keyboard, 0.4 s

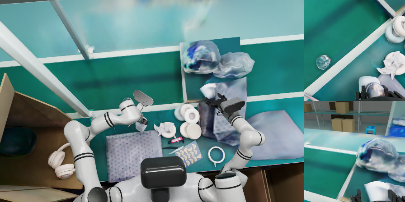R 313 1054 392, -28 59 76, 94 0 34, 64. L -64 1106 289, 10 99 14, 82 0 -57, 41. Camera 1272, -1 94 34, 100 1 0

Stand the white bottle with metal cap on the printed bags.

L> a39 f2 s26 x41
